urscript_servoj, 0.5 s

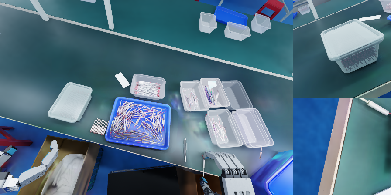R joints 62 -88 41 86 -128 -64 -63, 231 -276 17, 16 4 -99, -78 62 -10, 75, tips -101 -53 143, -122 -145 145, -94 -160 142, -67 -177 139. L joints -94 -52 -122 92 -102 -129 -27, 391 472 107, 94 -1 -35, -1 -100 1, 107, tips -104 45 145, -136 173 142, -106 187 141, -75 199 139. Camera 348 62 631, 41 -12 -90, -9 -99 10
servoj([1.0757, -1.5349, 0.7202, 1.4979, -2.2369, -1.1117, -1.1014]) # right
rq_move(121) # right
set_thumb([-0.101, -0.053, 0.143]) # right
set_index([-0.122, -0.145, 0.145]) # right
set_middle([-0.094, -0.160, 0.142]) # right
set_ring([-0.067, -0.177, 0.139]) # right
servoj([-1.6448, -0.9064, -2.1343, 1.6054, -1.7803, -2.2509, -0.4770]) # left
rq_move(67) # left
set_thumb([-0.104, 0.045, 0.145]) # left
set_index([-0.136, 0.173, 0.142]) # left
set_middle([-0.106, 0.187, 0.141]) # left
set_ring([-0.075, 0.199, 0.139]) # left

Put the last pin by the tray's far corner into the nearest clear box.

servoj([1.0837, -1.5348, 0.7202, 1.4749, -2.2387, -1.1221, -1.0856]) # right
rq_move(114) # right
rq_move(64) # left
set_thumb([-0.103, 0.046, 0.145]) # left
